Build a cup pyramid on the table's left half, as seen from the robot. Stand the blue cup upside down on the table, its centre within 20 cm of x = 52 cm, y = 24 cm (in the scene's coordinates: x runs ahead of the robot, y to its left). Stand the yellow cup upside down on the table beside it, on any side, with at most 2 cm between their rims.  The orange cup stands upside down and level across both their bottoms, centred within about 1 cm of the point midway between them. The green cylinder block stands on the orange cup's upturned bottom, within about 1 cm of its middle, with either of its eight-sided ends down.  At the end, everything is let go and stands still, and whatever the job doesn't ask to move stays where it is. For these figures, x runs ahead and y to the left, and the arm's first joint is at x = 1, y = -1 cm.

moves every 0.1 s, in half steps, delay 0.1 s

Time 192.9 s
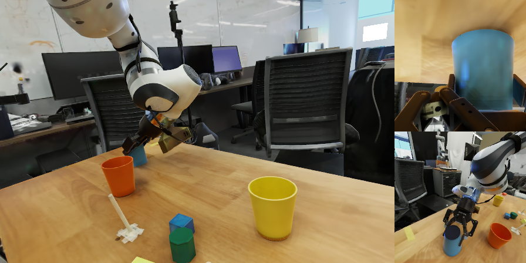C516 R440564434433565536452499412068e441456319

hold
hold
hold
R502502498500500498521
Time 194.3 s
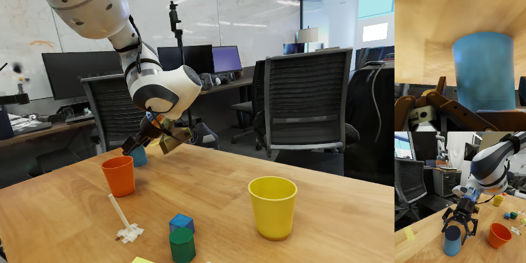C516 R440565435434566537451500413089e441456319

R498496496
R500496496
R500496496
R502498496
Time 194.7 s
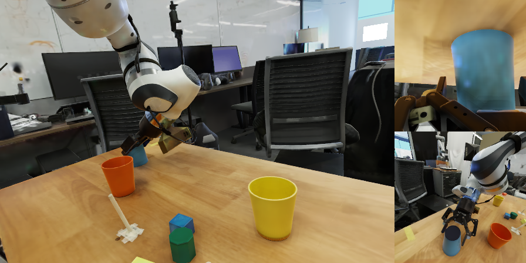C516 R440565434434566537452500413089e441456319

hold
hold
hold
hold
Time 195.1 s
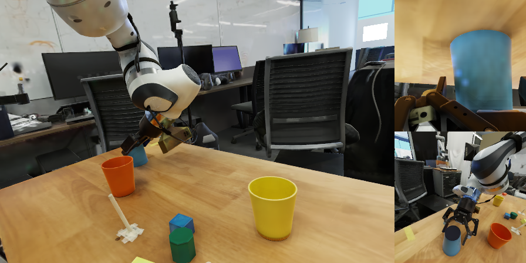C516 R440564434434566537451500413089e441455319

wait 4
R506492498
R512482496
R524462487
R533444481
R551434459494502494500
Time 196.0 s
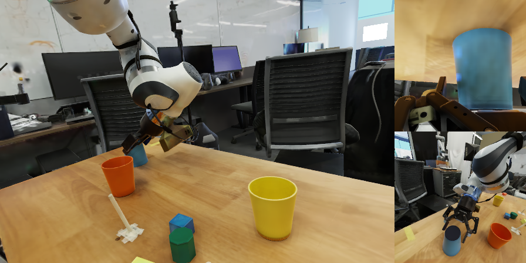C516 R443561434435566538450501413089e441453317

R562430440488504488500
R580444414479512475500
R589462389469516463500
R598482369461520451500
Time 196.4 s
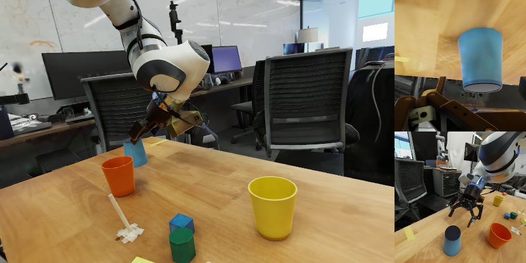C516 R455553426443573539445501416089e438444313

R602492363454524445500
R602494361452526443500
R602492363450526443500
R602490369450526445500
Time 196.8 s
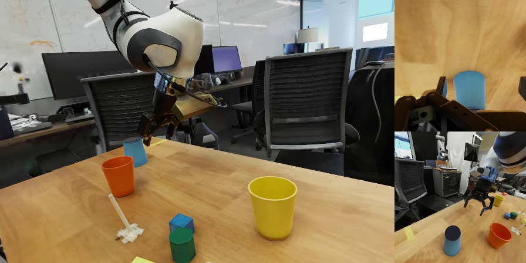C516 R469552409465589529436500423089e430432310

R602488373448526447500
R604488377449528449500
R605488379449528451500
R607490383449528453500
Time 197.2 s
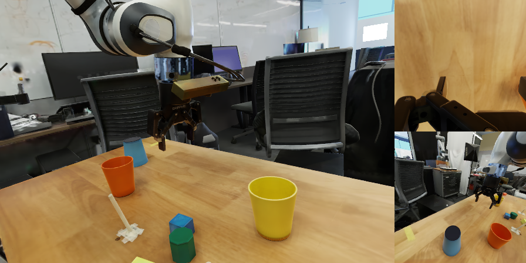C516 R486552389492599507425499434089e421425311

R607490385447528458500
R607490383443528460500
R611488383441528462500
R617488387439528464500
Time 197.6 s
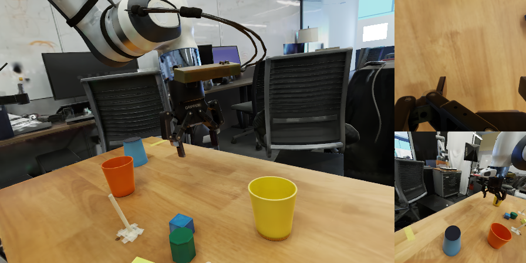C516 R502550368514596477415500447089e418425314

R623492392437528466500
R617498405439526470500
R614500417443524474500
R588502445455518479500
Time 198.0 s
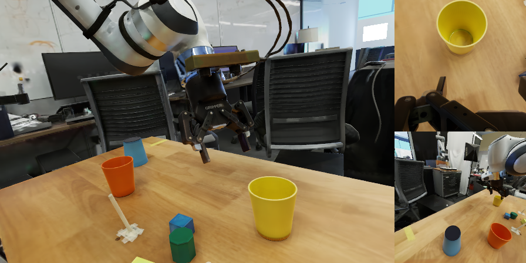C516 R516548350521584450409498459089e421429319

R569502470467512483500
R546498493478506487500
R532494501484502490500
R524492505488500492500
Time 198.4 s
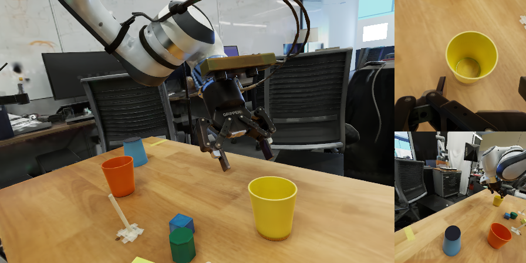C516 R522550345522578441407499464089e424435323

R520492505490500492500
R518492503490500494500
R518494501490500494500
R514498504492500494500
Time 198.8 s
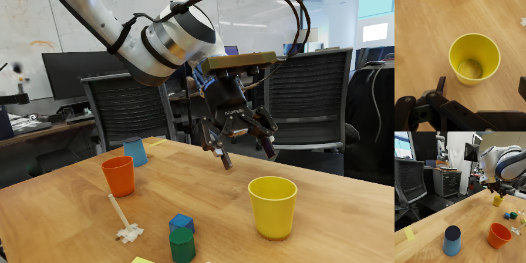C516 R523548345523576439407499464089e425436324

R510500504494500496500
R506502502
hold
hold
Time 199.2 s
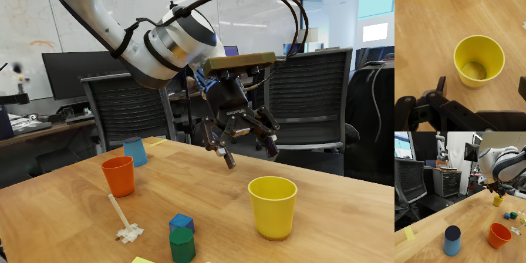C516 R525549346524574437407500464089e425438326

hold
hold
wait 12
R498504496
R498508492
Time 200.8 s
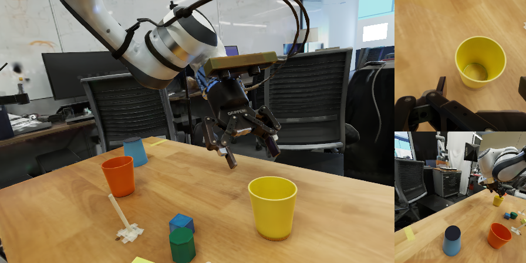C516 R525549346524574437407500464089e425438326

R502520484
R507528478
R513540472
R521548467
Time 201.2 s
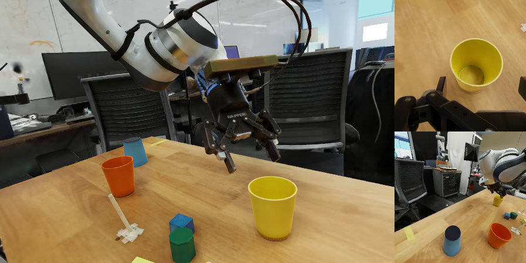C516 R524551342522574436406498465089e426438325

R525556467
R529560465
R529560469
R527556473
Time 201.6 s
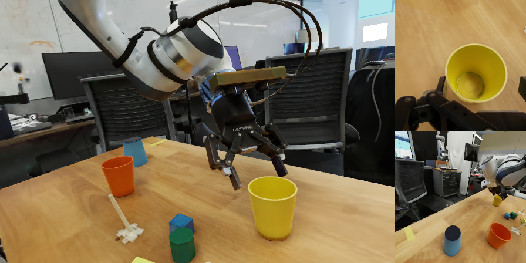C516 R526557336522574437406497465089e428440324

R525546481
R524538489
R520528497
R518520503502498494500
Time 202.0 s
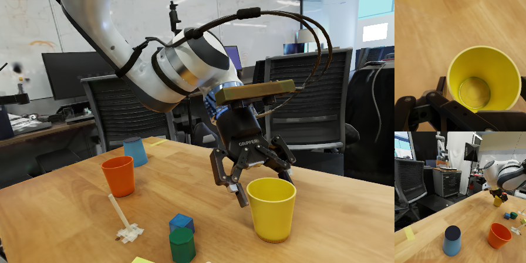C516 R527561333521574437406497465089e430441323

R518516505502498494500
R518516505502498494500
R518516505
R516516506
R514514504
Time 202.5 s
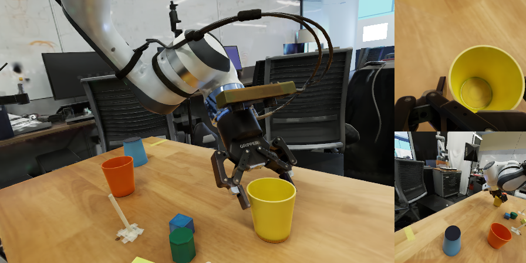C516 R528562333523574437406499465089e430442324

R510510504
R508504504
R506498504
R504496504
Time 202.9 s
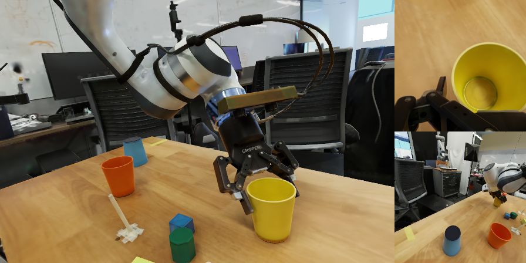C516 R529564333524574438407500464089e431443324

R502496502
R502498500
hold
hold
